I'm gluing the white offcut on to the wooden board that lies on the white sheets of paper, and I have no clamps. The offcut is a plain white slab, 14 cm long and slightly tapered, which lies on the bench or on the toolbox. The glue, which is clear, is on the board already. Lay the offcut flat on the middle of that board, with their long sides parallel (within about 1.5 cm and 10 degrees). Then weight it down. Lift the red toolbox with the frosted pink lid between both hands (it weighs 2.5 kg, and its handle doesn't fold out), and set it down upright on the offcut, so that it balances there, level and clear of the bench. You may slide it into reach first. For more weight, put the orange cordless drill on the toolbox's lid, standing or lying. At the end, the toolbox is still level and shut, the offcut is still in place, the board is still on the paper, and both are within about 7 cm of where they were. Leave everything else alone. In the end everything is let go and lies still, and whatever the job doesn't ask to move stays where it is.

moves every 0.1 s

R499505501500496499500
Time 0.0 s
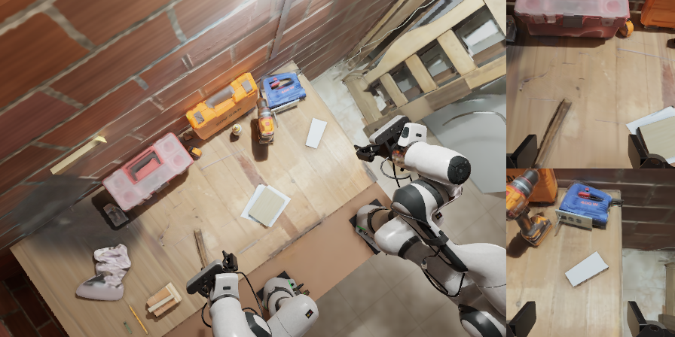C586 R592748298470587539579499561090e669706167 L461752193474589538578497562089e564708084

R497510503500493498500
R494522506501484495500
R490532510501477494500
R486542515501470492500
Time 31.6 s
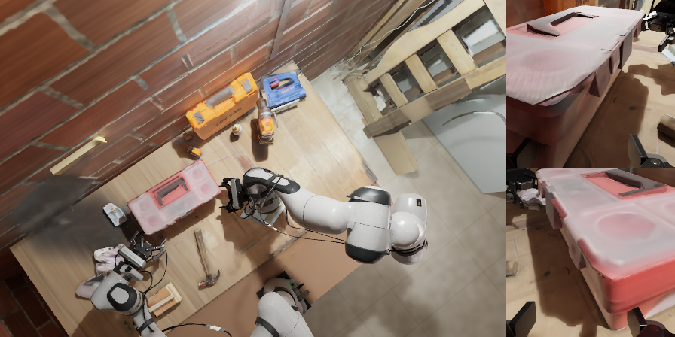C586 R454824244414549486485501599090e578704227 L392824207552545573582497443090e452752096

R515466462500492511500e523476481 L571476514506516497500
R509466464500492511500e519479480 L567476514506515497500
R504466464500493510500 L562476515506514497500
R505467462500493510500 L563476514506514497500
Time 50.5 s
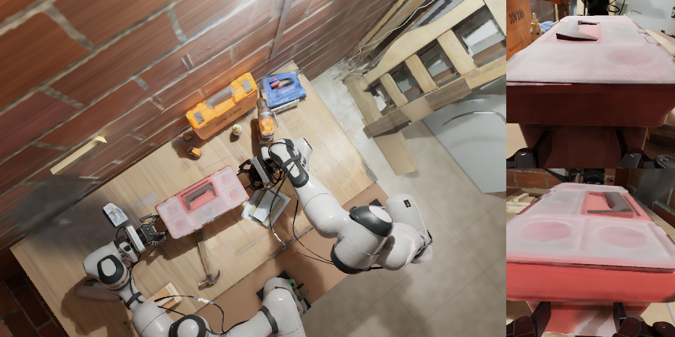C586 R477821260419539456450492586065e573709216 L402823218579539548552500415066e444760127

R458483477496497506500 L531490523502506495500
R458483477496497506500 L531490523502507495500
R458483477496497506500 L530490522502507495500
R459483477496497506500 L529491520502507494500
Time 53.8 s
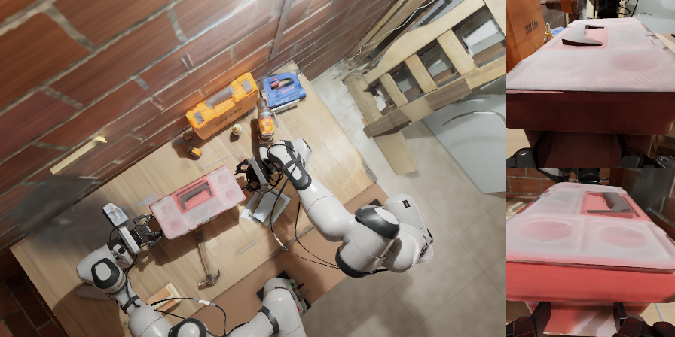C586 R474815259417538458452493588066e576705214 L398814220575539553557502418066e444754125

R466443471494495511500 L530454514502505487500
R467435471494495511500 L530446514502505488500
R467437472494495511500 L529448514502505488500
R467438472494494511500 L529449514502504488500
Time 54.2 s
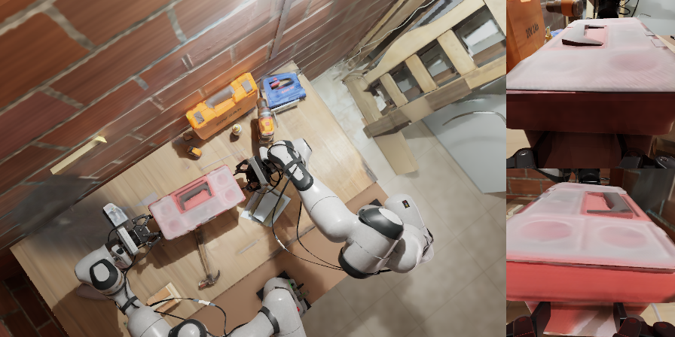C586 R474812259417538458453493588066e578704214 L398811220575539553556502417066e444753125

R467443472494495511500 L529453514501504488500
R467436471494494511500 L529446514501504488500
R468439471495495510500 L530449514501504488500
R467441471495495510500 L530451514502504487500
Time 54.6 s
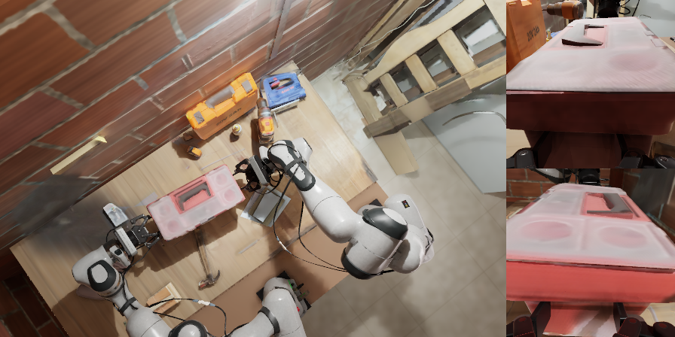C586 R474809259417537458452493588066e579702214 L398809220575539553556502418066e444751125

R480441472495494510500 L544451512502503488500
R493441472494492511500 L559452509501502487500
R491444473494492511500 L557454509501502488500
R488444472494492511500e524480509 L555456509501502488500e510477465
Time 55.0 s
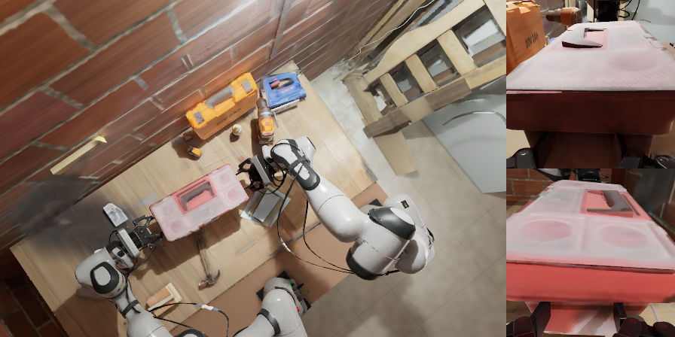C586 R478807259418539457452494587066e583699215 L403805219576537554557502418066e446747118

R492446472494492512500e525480511 L560461507500502489500e513476461
R498448474495491513500 L568465507501501490500
R493449475496492513500 L563467510501501490500
R496448476496491514500 L567469510500501490500
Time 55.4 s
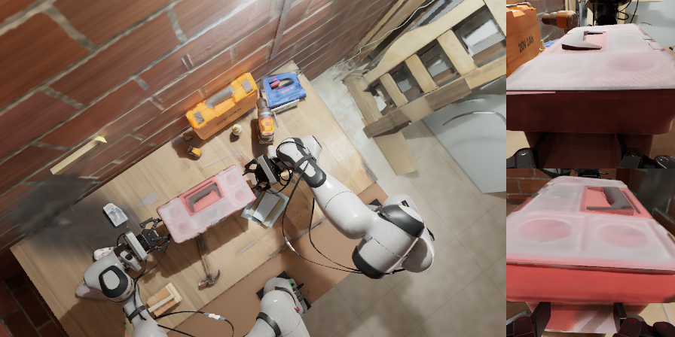C586 R485807258420540456450496586066e586696217 L411804217575537555559502419066e449743109

R500447476495491515500 L571470508500500491500
R491446476495491515500 L562469510500501491500
R496445477495491516500 L568469509500500490500
R498445477495491516500 L570469508501500490500
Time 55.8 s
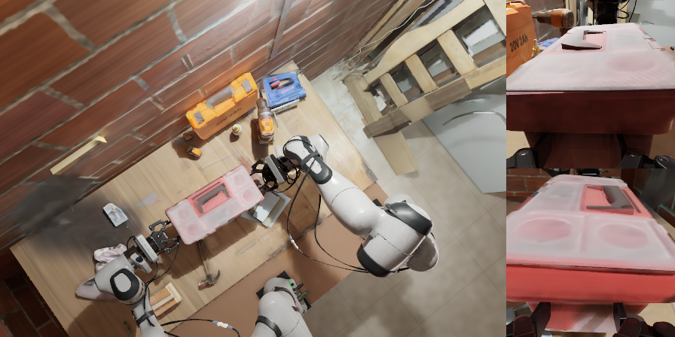C586 R492808258421541454448496585066e589694218 L419805215574537556560502420066e453739102

R503445478495490516500 L577470507501500490500
R495444478494491516500 L567469509501500490500
R497444478494491516500 L570470508502500490500e522487470
R499445478494491516500 L571471507502500491500e523488470
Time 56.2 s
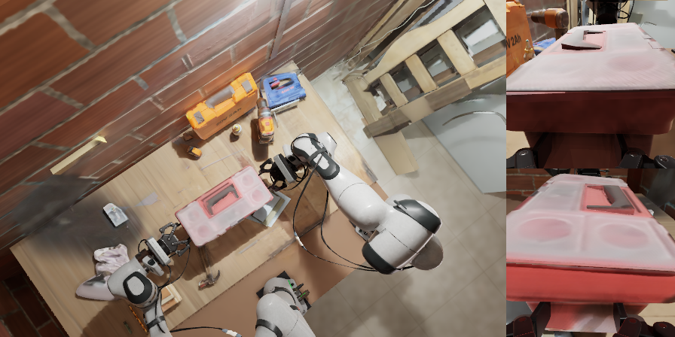C586 R502809258423541451445497584066e593691221 L430806213572537559563501422066e459734093

R504445479494490516500 L576471507502500491500
R495444479494491517500 L566471508502501491500
R498445479494491517500 L568472507502500491500
R499445479494491517500 L569473507501500491500
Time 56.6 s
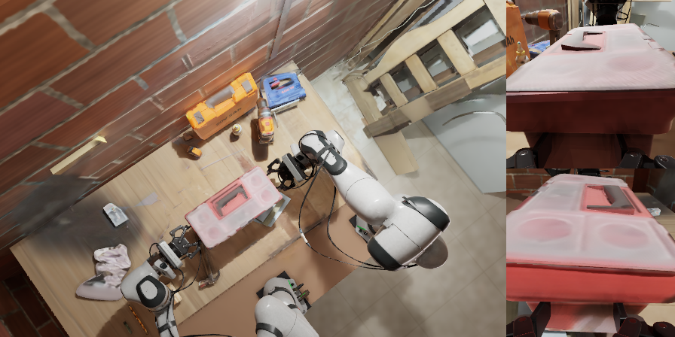C586 R511809258425541449443497582066e597689223 L441806211570537561565501424066e465731086

R505446480494491517500 L574473506501500491500
R497445480494492517500 L565472508502501491500
R499446480494492517500 L568472507502501492500e524493478
R500446481494491517500 L569473506502500492500
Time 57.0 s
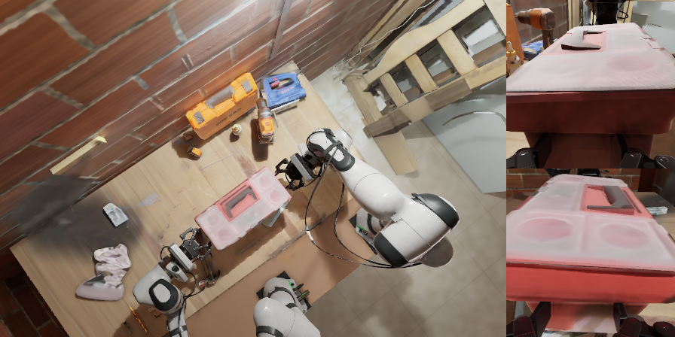C586 R520810258426541447440497580066e601688226 L451807209569537562567500426066e471728081

R503447482494491517500 L572473506502500492500
R503447482494491517500e539487519 L572474507502500492500
R499448481493492517500e539488518 L568474507502501492500
R494448481493492517500 L562474509503501492500
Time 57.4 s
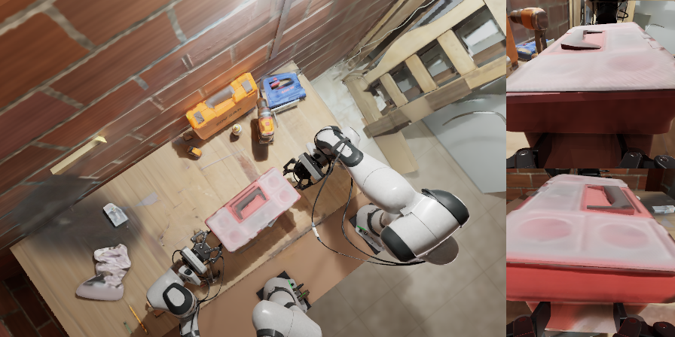C586 R529810258428541444438498578066e605686228 L462807206567538564570500428066e478726076

R486447481494493517500 L554474511503502492500
R482447481494493516500 L549474512503502492500
R479448481494494516500 L546473513503503492500
R479449482494494516500 L545473514504503492500
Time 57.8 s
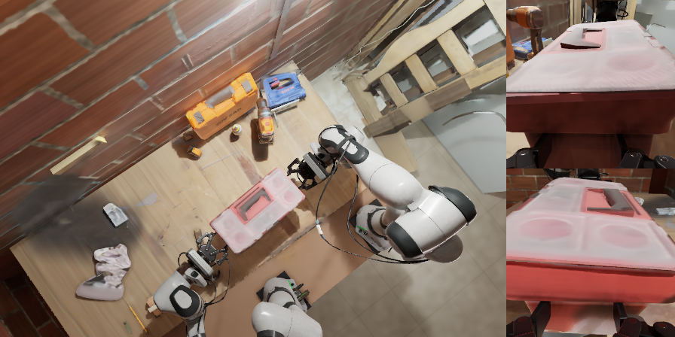C586 R533809257429540442436498577066e608685231 L467807205565538565571499429066e482724073

R480451482494494516500 L545473514504503492500
R480451483494494516500 L545473514504503492500
R481451483494494516500 L545473514504503492500
R480450482494494516500 L543473514504503492500
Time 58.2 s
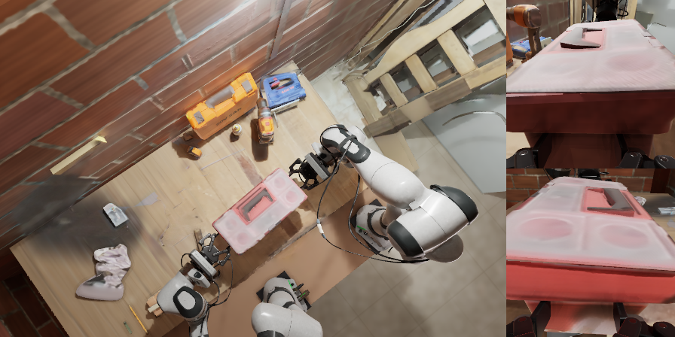C586 R535810257429540442436498577066e609685231 L469808204565539566571499430066e484723073

R478449482494495516500 L541472514505503492500
R476449482494495516500 L538472515505504492500
R474449483494495516500 L535472516505504492500
R472450483494495515500 L534472516505504492500
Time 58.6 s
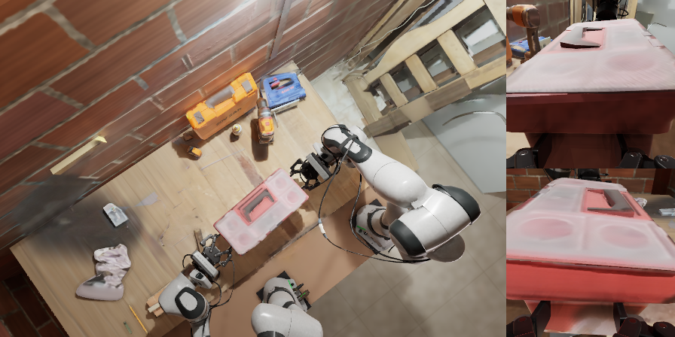C586 R536809257429540442436497576066e610684231 L470808203565539566572499430066e486723072

R472451483494495515500 L533472516505504492500
R472451483494495515500 L533472516505504492500
R472451483494495515500 L533472517505504492500
R472451483494495515500 L533472517505504492500
R472451483494495515500 L533472517505504492500
R472451483494495515500 L533472517505504492500
R472451483494495515500 L533472517505504492500
R472451483494495515500 L533472517505504492500
R477448486494495515500 L538472520505504492500
R482446489494495515500 L543472523505504492500
R486443492494495515500 L548472526505504492500
R489441494494495515500 L551472528505504492500
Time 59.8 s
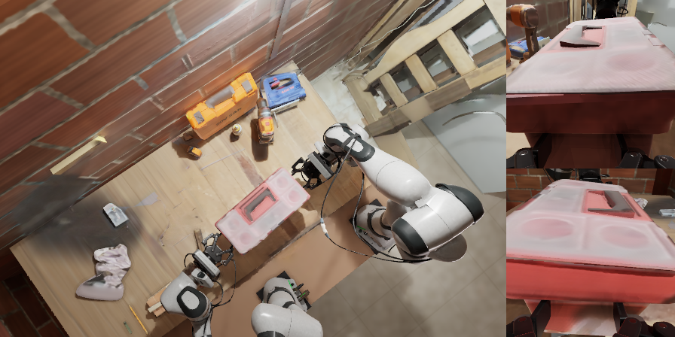C586 R538808258429540441435496576066e612684232 L472808204564539566572500430066e486722072

R488444494493496515500 L549473527505504491500
R486447492493496514500 L547473526505504491500
R481455488493496513500 L542478523505504491500
R478463486493496513500 L539482522504504491500
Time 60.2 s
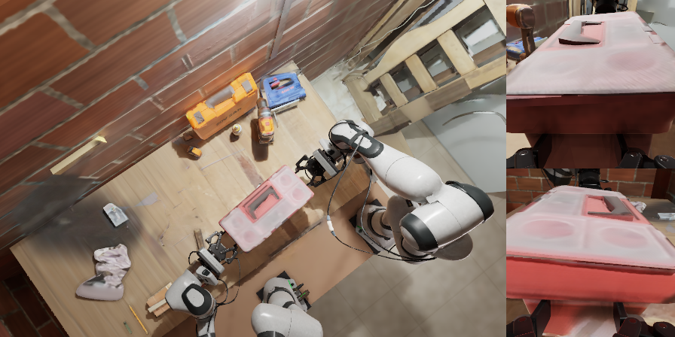C586 R541806261429539441435495576066e617683234 L476808206564539566572500430066e485722072

R475471484493496512500 L536488521505504491500
R474477483493496513500 L535493520505504491500
R474484483493496512500 L534494519505504491500
R473488483494496511500 L533492519505504492500
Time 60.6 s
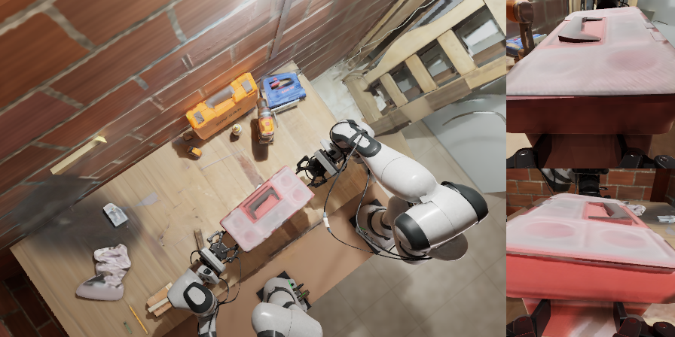C586 R542807260428537441435495576066e613684234 L477813206564539566572499430066e484723073

R472489483494496510500e465512500 L532489519505504492500
R471485484495495510500e475510501 L531485519505504492500
R471485484495495510500 L530488519505504492500
R471486484495495509500 L530490518505504492500
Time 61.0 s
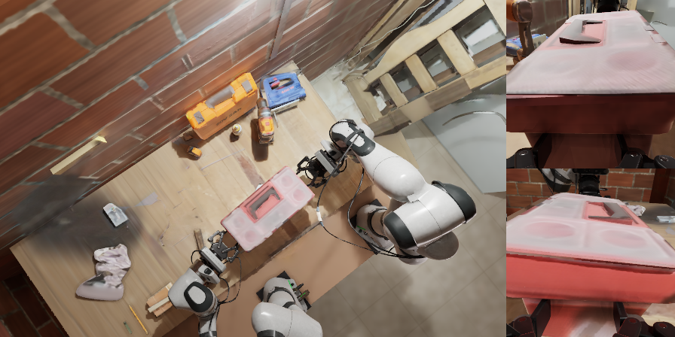C586 R543809260427535441436495576066e608686234 L477813206565539566572499430066e483723073

R472489483495495509500 L530493518505504492500
R472492484496495508500 L530495518505504492500
R473492484496495507500e477510501 L529496517504504493500
R472491484496495507500 L529496517504504493500
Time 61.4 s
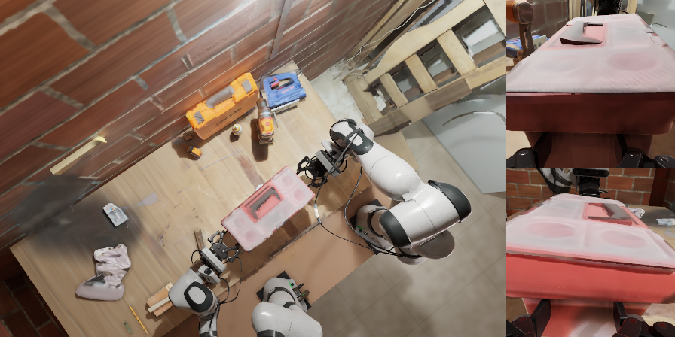C586 R543810260427533441436494576066e605687235 L478813206565537566572499431066e483724073

R472490484496495506500 L528496517504504494500
R473490484496495506500 L528496516504504494500
R473490485496495506500 L527496516504505494500
R473490485496495506500 L527496516504505494500
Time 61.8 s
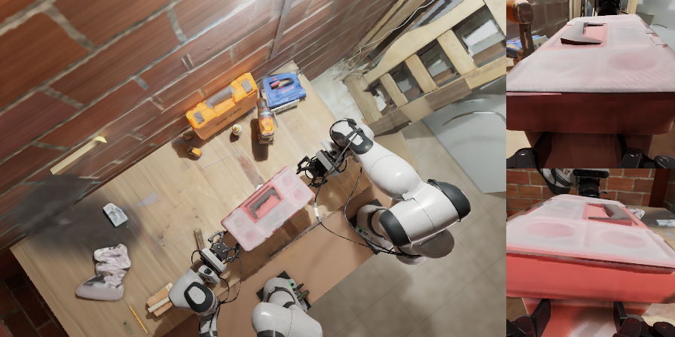C586 R543810260426533441436493576066e605687235 L478813206565537566572498431066e483724073

R473490485496495506500 L527496516504505494500
R474490485496495506500 L527496516504505494500
R474490485496495506500 L527496516504505494500
R474490485496495505500 L527496516504505494500
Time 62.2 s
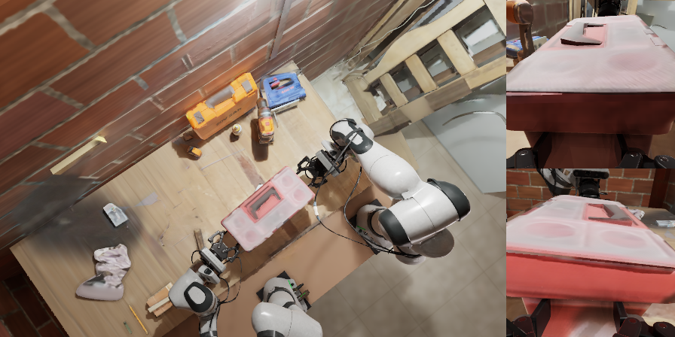C586 R543810260426532441436493576066e605687236 L478813206565537566572498431066e483724073

R473489485496495505500 L527496516504505494500
R473489485496495505500 L527496516504505494500
R473489485496495505500 L527496516503505495500
R474490485496495505500 L527496516503505495500
R474490485496495505500 L527496516503505495500e485517501
R478492489497496504524 L522497514503504496500
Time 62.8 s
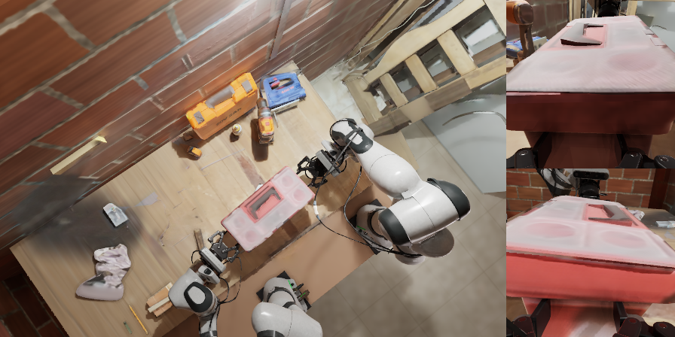C586 R543810260426532441436493576066e605687236 L478813206565536567572498431066e483724073

R482495493497497502524 L516498511502503497500
R487499498497498501524 L509499508501502498500
R493501506497500500511 L503499505501502499500
R498502515497503499500 L496500502500501500500
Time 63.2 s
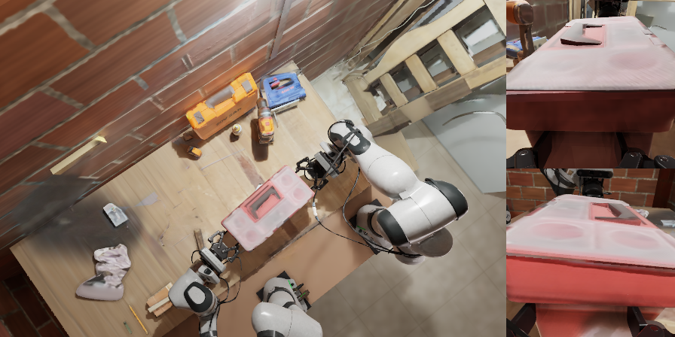C586 R543811258428533439434495575090e604688236 L478813206565536567572498431066e483724073

R502504519497504498500e491506509 L490501499499500501500
R511501527496506496500e498504512 L480500491
R519498535494508494500 L470499482
R523492541493511491500 L462494474
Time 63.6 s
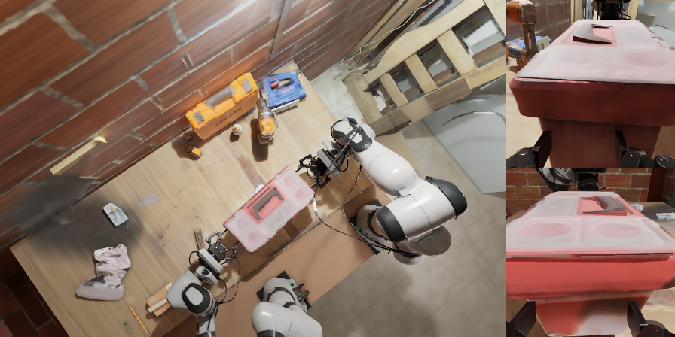C586 R547813262426534442438499578090e605688237 L474813205565537567572498431066e483724073

R524487544492513490500 L457491467
R513477543492518486500 L454477467495496503500
R501469540492522483500e614474493 L452464468491492505500
R487457536492527481500 L450447471485488507500
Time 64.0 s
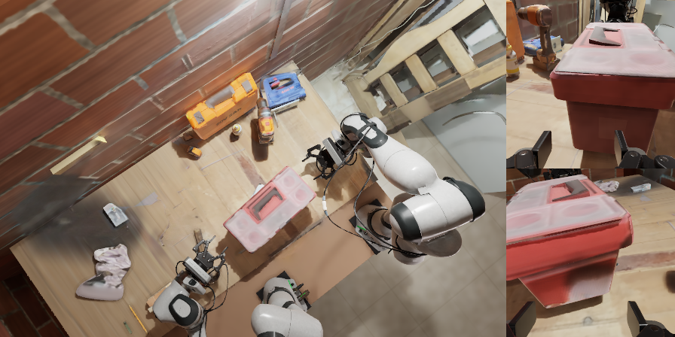C586 R553813272425543450450511586090e612685238 L463808198562538569575499434066e487723071

R477444530491530483500 L450436470481486508500
R473434528491533485500 L454437473481486507500e551455510
R474430529492534486500 L459443475482487506500e543460513
R480436532494534484500 L468459481486490503500
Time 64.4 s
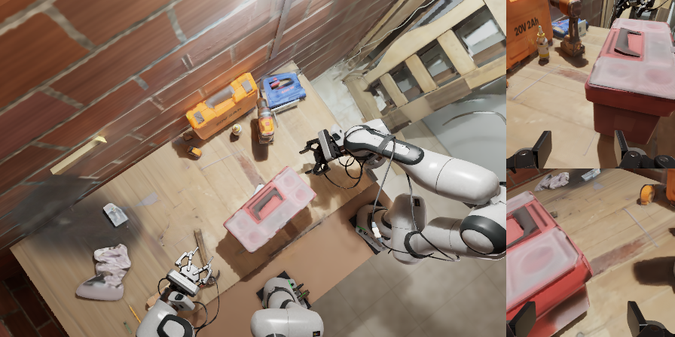C586 R544797281424558471485528595090e653682232 L448787191546556569584497446066e504711071

R485447534494533481500 L475469486490492501500
R486458534493532478500 L484482491494495499500
R485466534492532476500 L490490494497497498500
R483471536492532475500 L495494495498498498500
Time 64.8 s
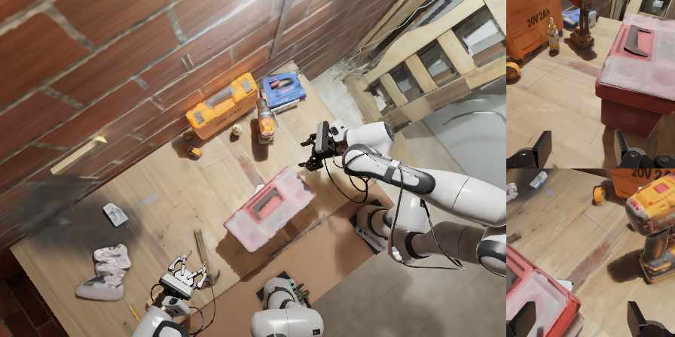C586 R539783287431572490521533592090e659683221 L443782189542561568587496450066e507708073

R480474538492532475500 L496495495
R476479542491533475500 L496495495
R473487545490533474500 L496495495
R468496547488532473500 L496495496
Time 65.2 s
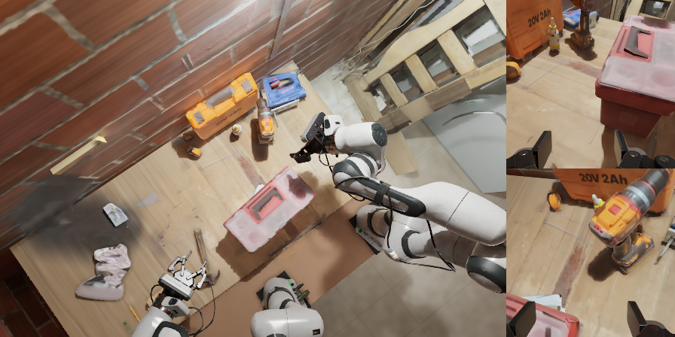C586 R534772295447585505555530578090e651681215 L443782189542560568587495451066e507707073

R465502550486532473500 L497496497
R461508552486532473500 L498498498
R458513553486532474500
R457516553486532474500
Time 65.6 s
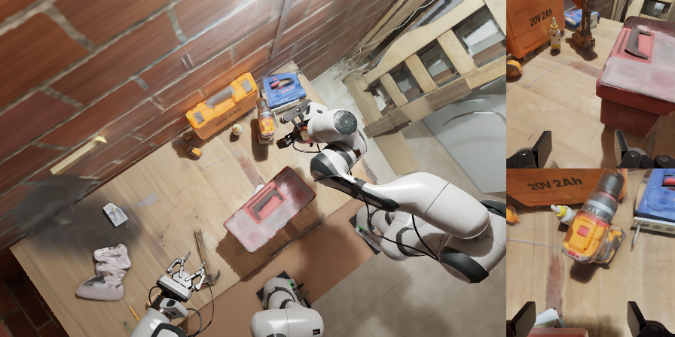C586 R527769303467594509579522558090e636679220 L442781188542560568587494451066e508707073

R457518552487532474500
R457522551488529477500
R456525551490525480500
R461528545492519484500
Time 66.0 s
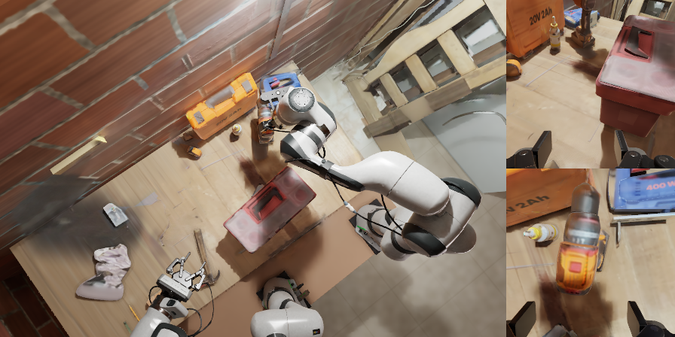C586 R515771316490599504595508530090e613685236 L442781188542561567587494451066e507707074

R467529539494514487500
R478525529496509490500
R488519520497506493500
R495513512498505494500
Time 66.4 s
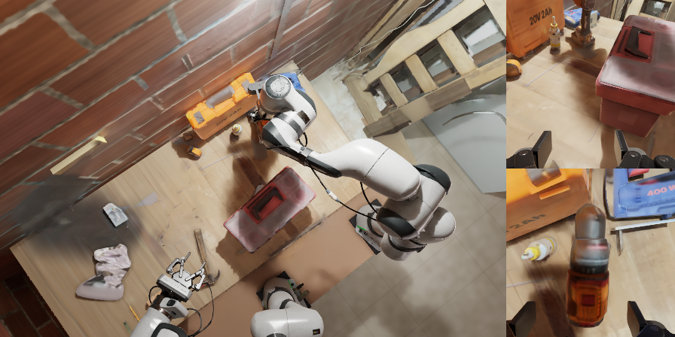C586 R508776322496600502597504523090e602691244 L442781188542561567587494451066e507707074

R500510507498504495500
R501509505498504495500
R502511505498504495500
R500511506498503496500
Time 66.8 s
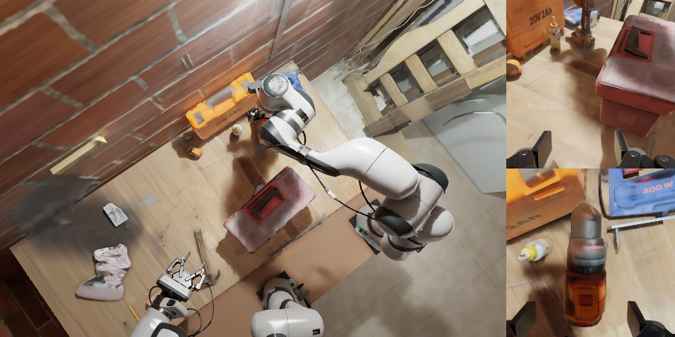C586 R509776323499600501598501521090e601692245 L442781188542561567587494451066e507707074

R497510506499502497500
R497507505
R497502503
hold
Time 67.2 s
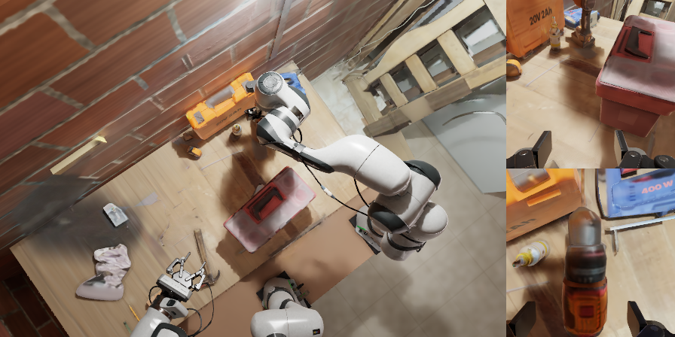C586 R507779324501600500598499519090e598695247 L442781188542561567587494451066e507707074

R501496498
R502496498
R503497497
R503498497
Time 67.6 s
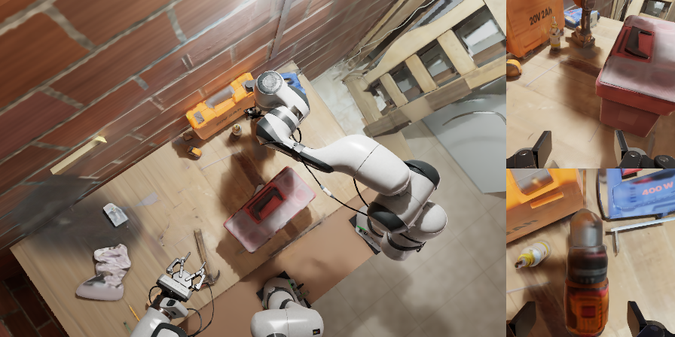C586 R507778325501600500598499519090e598695247 L442781188542561567587494451066e507707074

R503499497
R503499497
R503499497
R503499497
R503500497
R503501497
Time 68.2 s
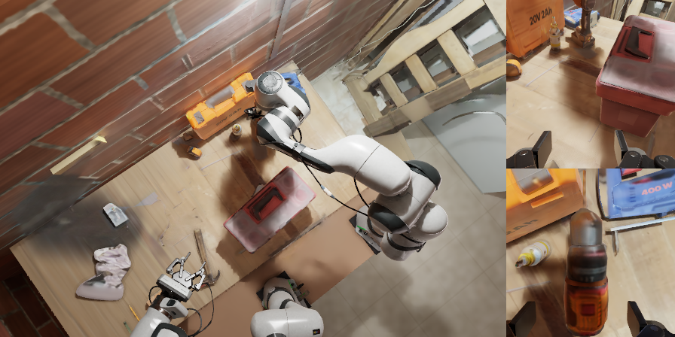C586 R507778324501600500598499519090e598695247 L442781188542561567587494451066e507707074

R503501498
R501501499
hold
hold
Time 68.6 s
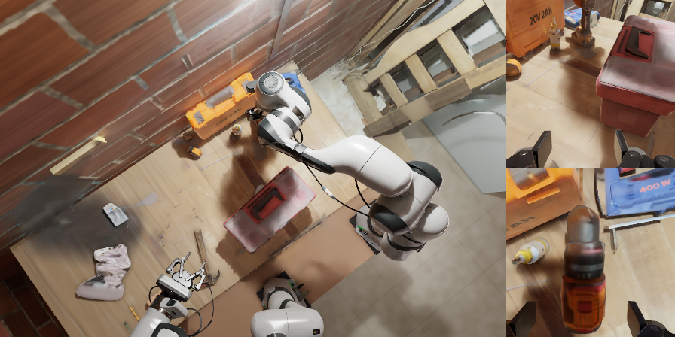C586 R508778324501600500598499519090e599694247 L442781188542561567587494451066e507707074

R498501501
R498501501
R499510498
R500520496500501501500
R500529495
R501535495
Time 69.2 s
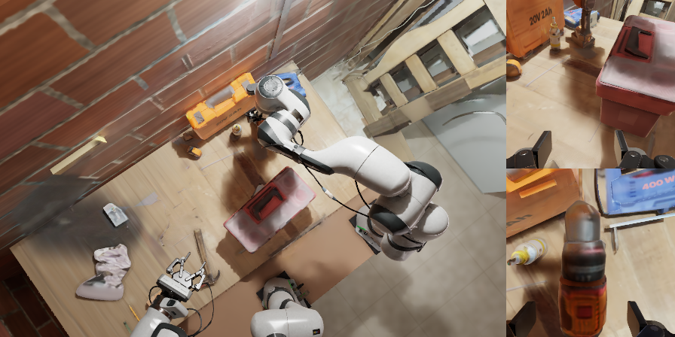C586 R509783323501600500598499519090e598694246 L442781188542561567587494451066e508707074

R500536497
R499537498
R497534500
R495531501
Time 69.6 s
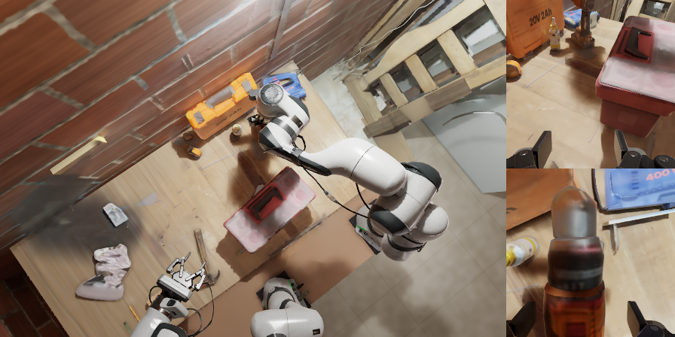C586 R510793322502600501598498519090e598694246 L443781188542561568587494451066e508707074

R493522502
R492515503
R491508503
R491505503
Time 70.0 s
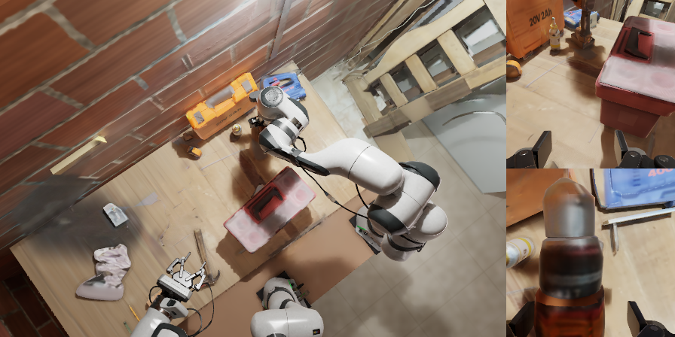C586 R511796322502600501598498519090e597695246 L443781188542561568587494451066e508707074

R491505503
R491505503
R491505502
R493504502
R494502503
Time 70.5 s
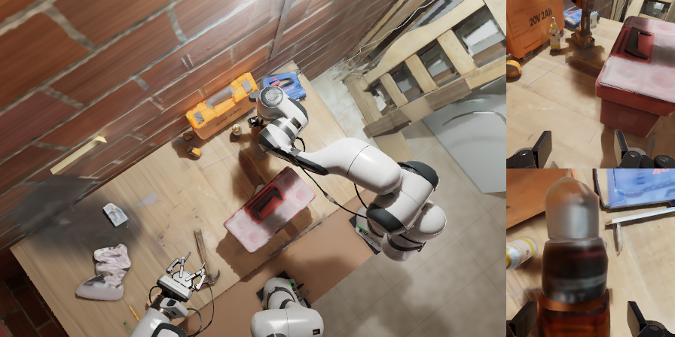C586 R509798322501600500598499518090e597695247 L443781188542560568587494451066e508707074

R496500503
R497498502
R499498501
hold
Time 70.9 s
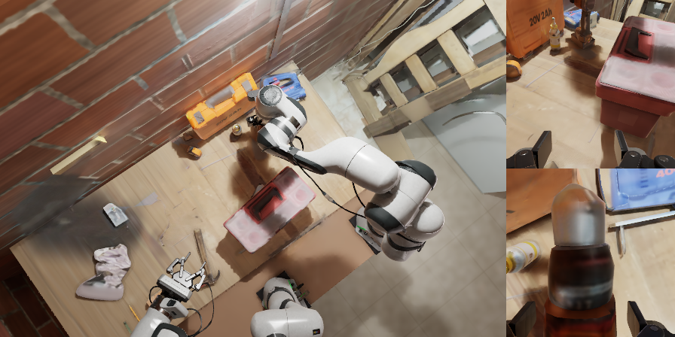C586 R508798323500600500598500518090e596696247 L443781188542560568587494451066e508707074

R502499499
R502500498
R502500498
R502500498
R502500498
R502500499
hold
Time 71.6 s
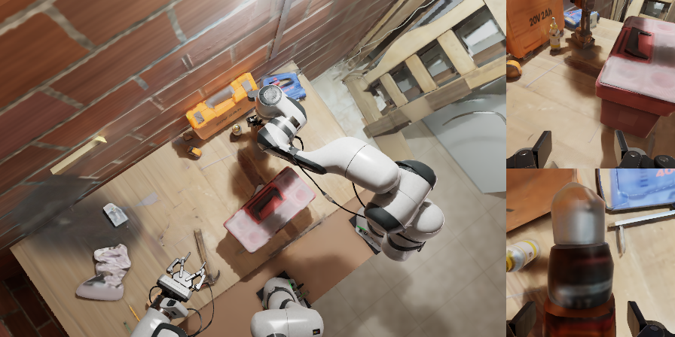C586 R508798322500600500598500518090e596696247 L443781188542560568587494451066e508707074

hold
hold
hold
hold
R500500499500500500460
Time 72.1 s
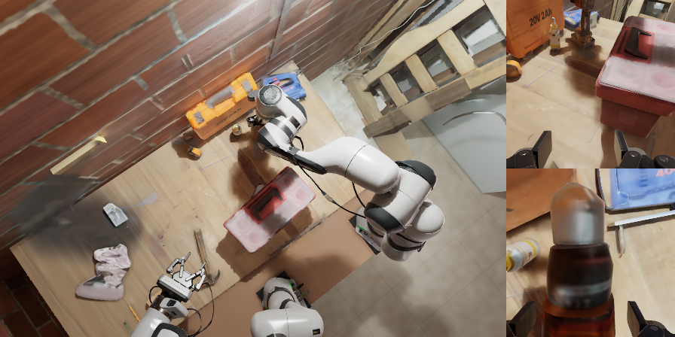C586 R508798322500600500598500519090e596696247 L443781188542560568587494451066e508707074

R500500499500500500460
R500500500500500500460
R500499500500500500460
R501499500500500500460
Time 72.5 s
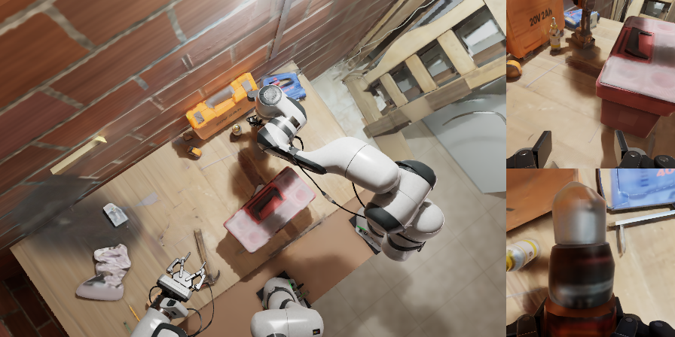C586 R508798322500600500598500519061e596696247 L443781188542560568587494451066e508707074

R501498500500500500460
R502489499500500500460
R504480498
R505468495500501500490
R506457493
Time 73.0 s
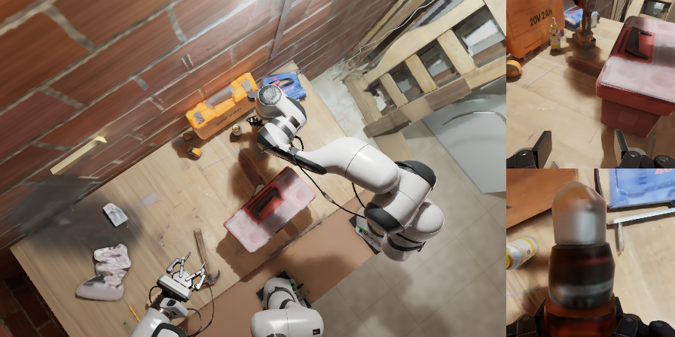C586 R509798321502600499598498519061e596696247 L443781188542560568587494451066e508707074

R504439485501505501490
R501423478502508502490
R498405468503512503490
R498394461503515504490
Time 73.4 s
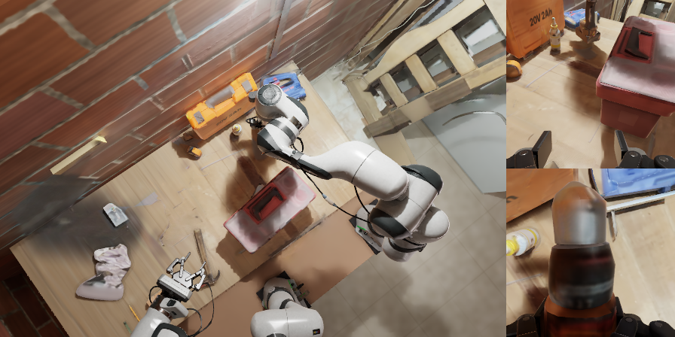C586 R510785315503600497599497513061e599693243 L443781188542560568587494451066e508707074

R500391456503516503490
R502392454503517503490
R504401449504518503490
R505410445504518502490
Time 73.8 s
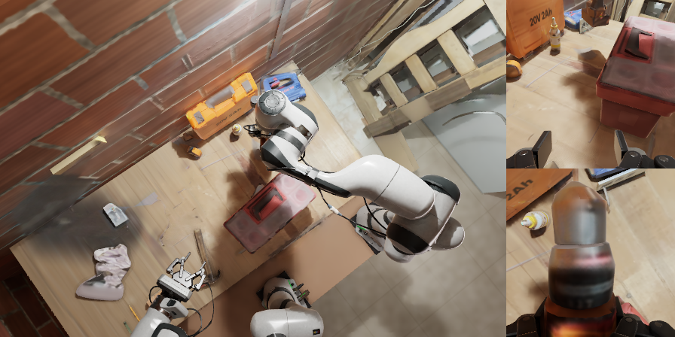C586 R509762302502600496600498501061e606687236 L443781188542560568587494451066e508707074

R506425438505523502490
R508436433505527501490
R509450427506531501490
R511462422506532501490
